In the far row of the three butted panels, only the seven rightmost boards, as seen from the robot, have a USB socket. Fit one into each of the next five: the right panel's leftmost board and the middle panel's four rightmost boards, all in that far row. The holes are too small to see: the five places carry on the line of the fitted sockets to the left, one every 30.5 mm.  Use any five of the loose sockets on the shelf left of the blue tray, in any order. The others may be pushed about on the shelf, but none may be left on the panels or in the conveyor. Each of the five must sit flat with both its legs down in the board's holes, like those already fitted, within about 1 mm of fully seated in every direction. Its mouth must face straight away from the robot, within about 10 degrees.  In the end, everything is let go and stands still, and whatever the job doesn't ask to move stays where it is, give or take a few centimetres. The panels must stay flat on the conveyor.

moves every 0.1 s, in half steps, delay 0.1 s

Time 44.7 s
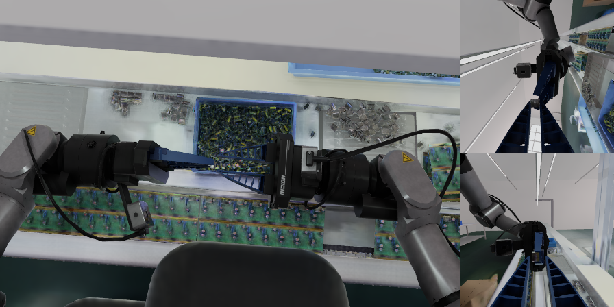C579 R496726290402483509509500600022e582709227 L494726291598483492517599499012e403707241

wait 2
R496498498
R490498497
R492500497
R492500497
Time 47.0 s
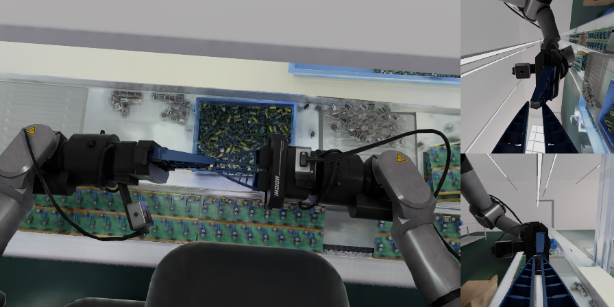C579 R494726290402482508508500600009e582709227 L494726291598483492517599499018e403707241

hold
R508502497499498490493 L484502502
R516506496498494482493 L468506503
R520510496498492478493 L463510508489500513500
R516510496496492478493 L467508511478500524500
R512512495498492478493 L469508509477500529500
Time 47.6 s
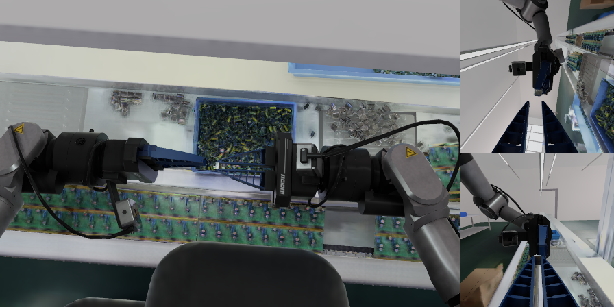C579 R496727289400494504504501600009e587705229 L489727292599488492511599493018e399704242

R509514493498492478493 L469514509475500531500
R507514493498492480492 L469514513475500531500
R503516494498492480493 L472514517477502531500
R501518494498494478492 L474514523477498531500
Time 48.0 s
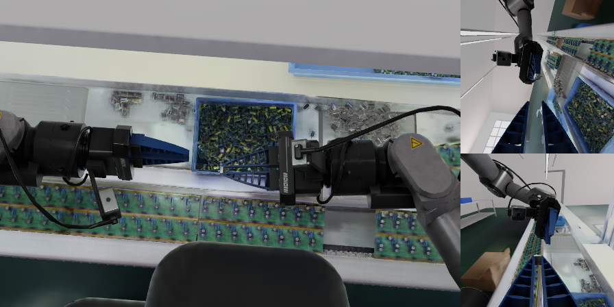C579 R498730288400509499499503600009e592700232 L483730295599509493490596473018e390695243

R499518492498492478492 L475514527479494530500
R497520490498492478492 L474516525479494528500
R493520493498492478492 L475518527477494529500
R491522493498492480492 L477520531477494531500
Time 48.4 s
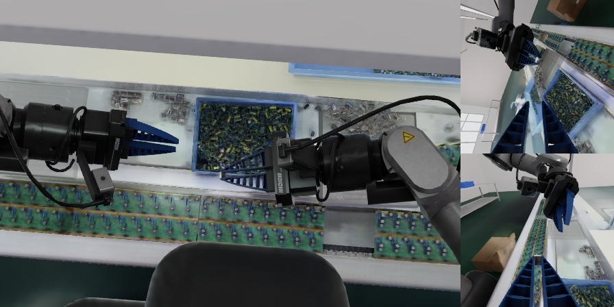C579 R497735286403525493494506600009e595696236 L478733300596528493472585455018e386686249

R491522493498492480492e498490522 L477518535479492530500
R489524491496492478492 L480520536481490530500
R485522491498492480492 L478522537481488530500
R483524492498492480492 L480522536481486530500
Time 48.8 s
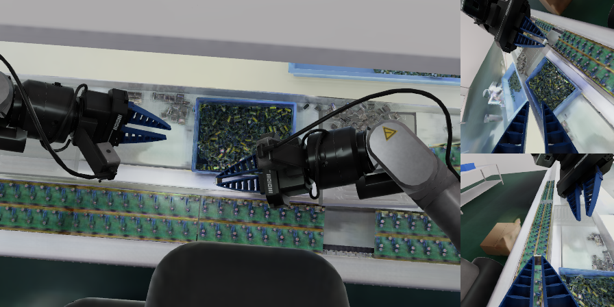C579 R496740285409539487490510599009e594693241 L474738307588548493458568439018e386678256

R483526492498492480492 L480524536481486530500
R479526494502498480492 L484524536483486530500e517484532
R477526494504502479492 L484524536483484530500e519488532
R479528490504502479492 L489524533485482528500
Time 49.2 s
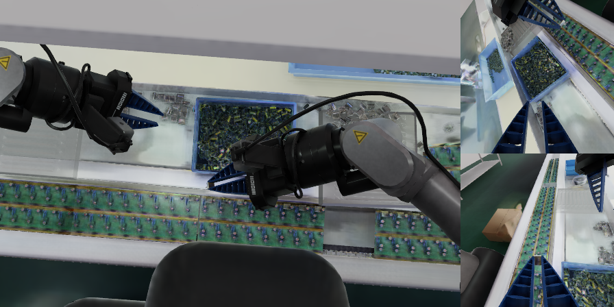C579 R492746284417553485490512599009e593691247 L469743314576565494453547425018e388673263

R481530492504504479492 L487528533487480528500
R479528492504504481492 L491528531487480528500
R477528492504502481492 L491528529485482528500
R475528493504502479492 L493528527487480528500
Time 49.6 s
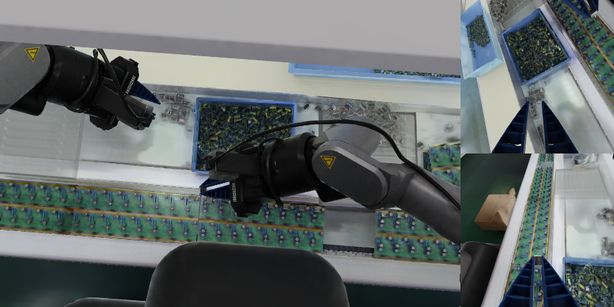C579 R488753283425566489495511599009e591689251 L467749320561579496458528414018e394670270

R475530495504504479492 L493530527489478529500
R473528495506502481492e466514520 L494532523491478529500
R473530495504502481492e462518518 L496532519491478529500
R473530493502504482492 L497534514491478527500
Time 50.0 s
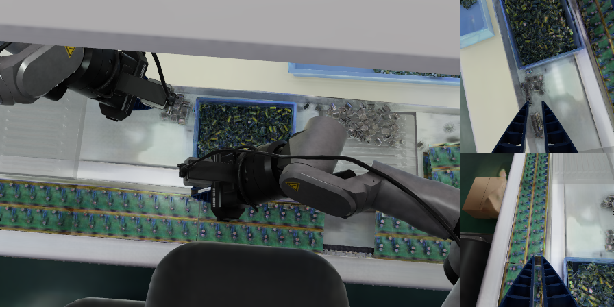C579 R484760282436577494500508600009e584690256 L466756325544590498470512405018e402668277

R477532496504504479492 L499534512491476527500
R478532498504502479492 L501536508495476529500
R476532498504502479492 L502536504497476528500
R478534500504504479492 L504536498497476528500
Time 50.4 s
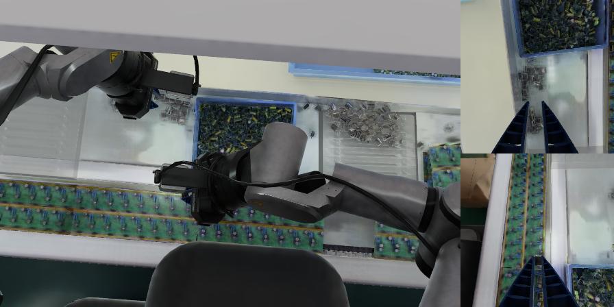C579 R479766282449586498504505600009e575693260 L466764327525597499487502401018e412668283

R480532500504504479492 L504536496499476526500
R488518499501502488492 L504522496500486516500e529516505
R488514501501500492492 L501518494499490512500e524518502
R494518505503502490492 L503520494499484512500
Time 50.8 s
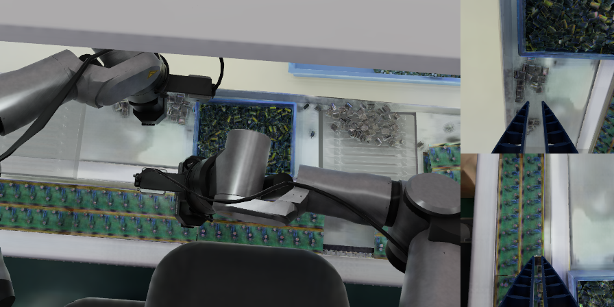C579 R476772283459591501507502600009e565695263 L466770326509600500502500400018e421671285

R490516501501502490492 L505520489499486514500
R492514501501502492492 L501516494499490512500
R494508501 L502510498499496506500
R500510498 L498508500
